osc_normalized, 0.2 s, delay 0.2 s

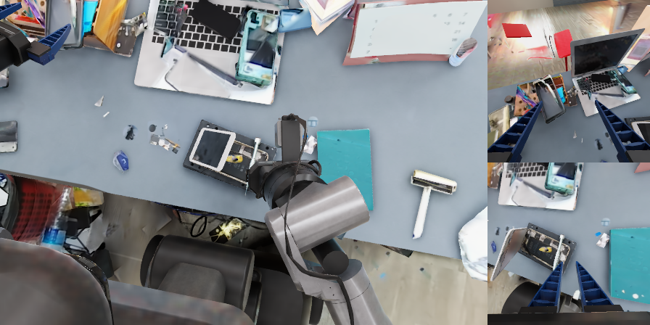R 256 -114 84, 30 29 -91, 22 -95 -23, 25. L 430 315 253, 76 -21 -61, -27 -96 0, 101. Camera 183 -169 863, 9 15 -98, 17 -98 -13

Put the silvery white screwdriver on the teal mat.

[-0.031, 0.032, -0.032, -0.008, 0.018, -0.002, 0.53, 0.000, 0.000, 0.000, 0.000, 0.000, 0.000, -1.00]
